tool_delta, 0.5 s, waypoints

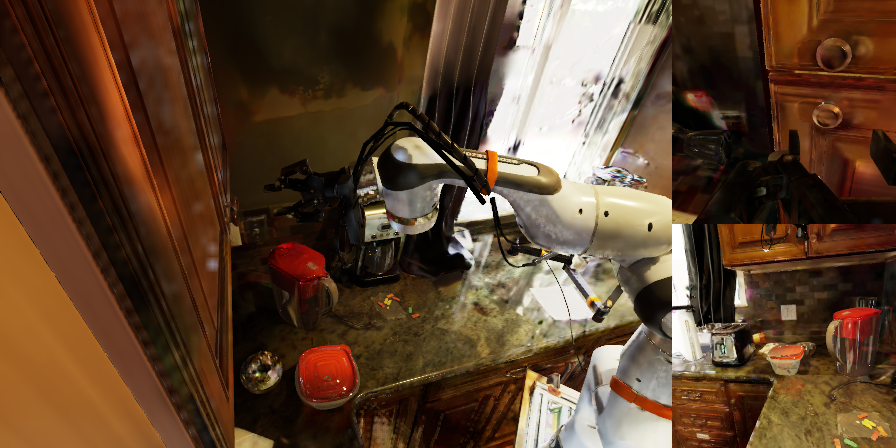R -131 332 585, -98 21 -2, -20 -98 -3, 52. Camera 922, 0 56 83, 100 0 0

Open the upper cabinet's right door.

R498505514497500502501
